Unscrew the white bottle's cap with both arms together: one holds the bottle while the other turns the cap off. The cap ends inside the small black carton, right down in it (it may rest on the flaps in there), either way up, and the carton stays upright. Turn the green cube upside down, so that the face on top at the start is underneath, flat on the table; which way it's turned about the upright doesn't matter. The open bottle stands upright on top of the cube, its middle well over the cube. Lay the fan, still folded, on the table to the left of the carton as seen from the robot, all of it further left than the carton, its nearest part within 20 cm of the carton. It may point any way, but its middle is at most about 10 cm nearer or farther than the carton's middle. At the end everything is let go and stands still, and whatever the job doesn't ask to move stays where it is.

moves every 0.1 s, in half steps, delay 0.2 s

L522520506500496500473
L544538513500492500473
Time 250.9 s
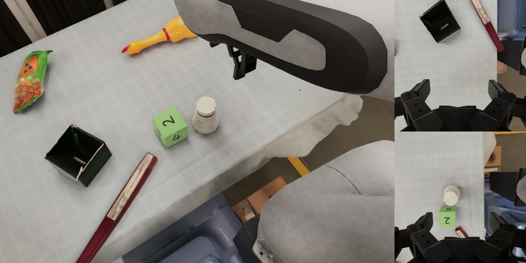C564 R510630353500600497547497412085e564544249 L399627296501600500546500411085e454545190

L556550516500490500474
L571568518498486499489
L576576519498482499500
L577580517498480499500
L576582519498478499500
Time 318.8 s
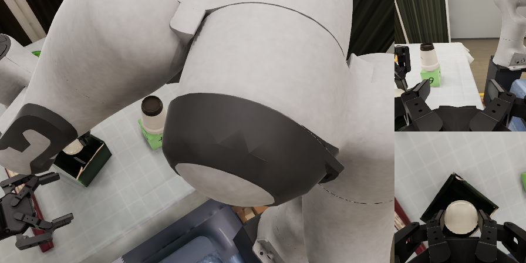C564 R419676330502600500599498513049e508547290 L429660293587526542544499410085e423538234

R506496499 L500502504
R506496499 L500502504
R506496499 L500502504
R506496499
R506496499
R506496499
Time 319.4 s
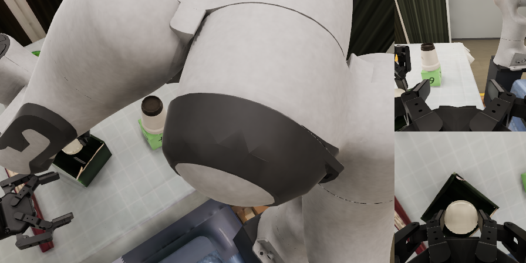C564 R419676330502600500599498513049e508547290 L429660293586526543545499411085e423538234

R506496499
R506496499
R506498499
R504500500
hold
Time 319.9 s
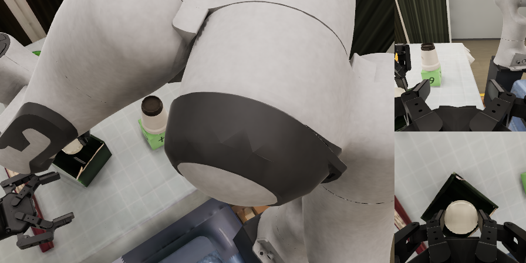C564 R420676330501600500599499513049e508547290 L429660294586526543545499411085e422539234

hold
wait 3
R493530503
R489558503
R488574504
R485586505
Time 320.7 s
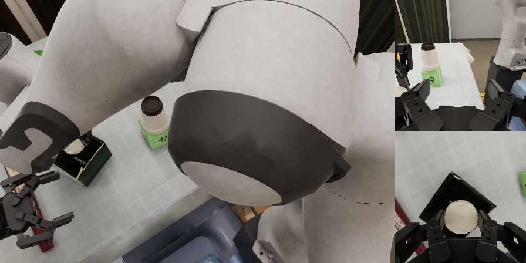C564 R421677330502600499599498513049e508548290 L429660294587526543545499410085e422539234

R484578507
R482562506
R482542506
R480526506
R480516506
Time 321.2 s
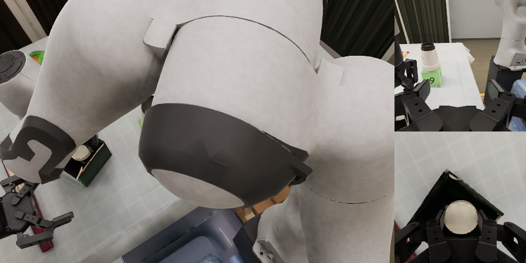C564 R422686330503600500599497514049e503550290 L429660294587526543544499410085e422539234

R480514506
R480514506500500504514
R480514506500500504507
R482514506501500503507
R487514506
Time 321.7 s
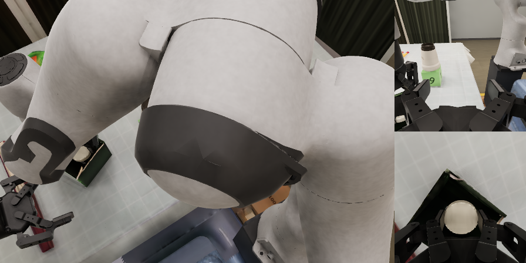C564 R421687329501600500599499514055e502551290 L429660294587526543544499410085e422539234

R491512504
R493508503
hold
hold
R503494499
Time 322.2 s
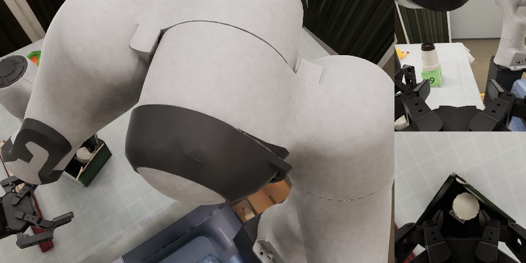C564 R419690330501600500599499514056e501552291 L429660294587526543544499410085e422539234

R503494499
R504494498
R504494498
R504494498
R504464498
R504432498
R506396499
R510368499
R516354501502500497529
R520350503503502495529
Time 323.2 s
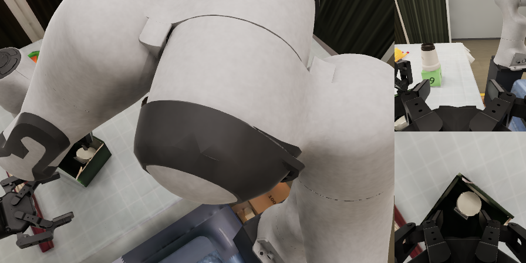C564 R417682330499600499599501514056e504550291 L429660294587526543544499410085e422539234

R524364503503502495527
R523378505504502493515
R522422506504502493500
R521460508505502492500
R521490511507502493500
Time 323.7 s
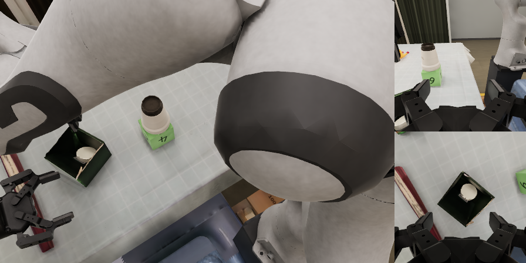C564 R416657329497600497599503514085e517543289 L429660294587526543544499410085e422539234

R521504511508502491500
R520506510505502492500
R520506510505502492500
R516504508504502493500
R510502506
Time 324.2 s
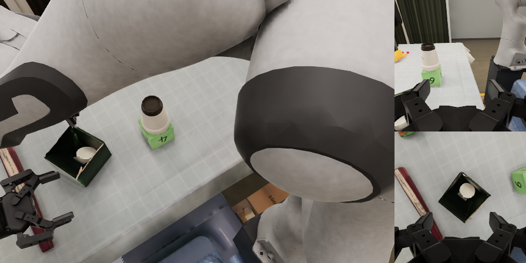C564 R418653330499600498599501514085e519542289 L429660294587526543544499410085e422539234

R506502501
hold
hold
hold
hold
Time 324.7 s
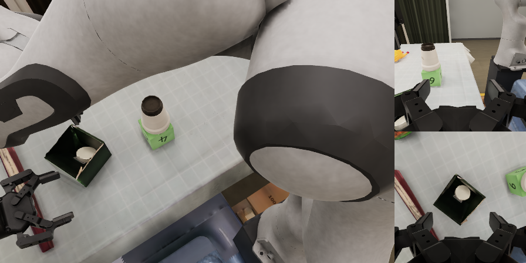C564 R419654331501600500599499513085e519542289 L429660294587526543544499410085e422539234

hold
hold
hold
hold
hold
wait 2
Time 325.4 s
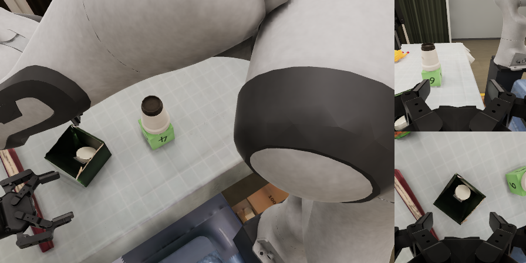C564 R419654330501600500599499513085e519542289 L429660294587526543545499410085e422539234

hold
hold
hold
hold
hold
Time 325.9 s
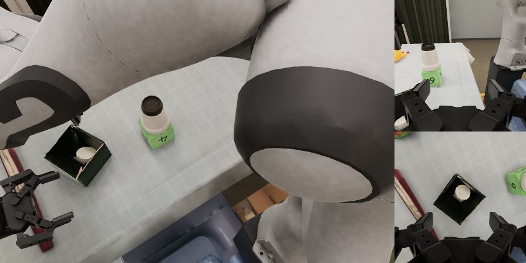C564 R419654330501600500599499513085e519542289 L429660294587526543545499410085e422539234

hold
hold
hold
hold
hold
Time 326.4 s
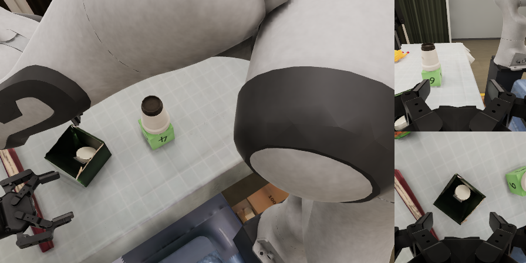C564 R419654330501600500599499513085e519542289 L429660294587526543545499410085e422539234

done
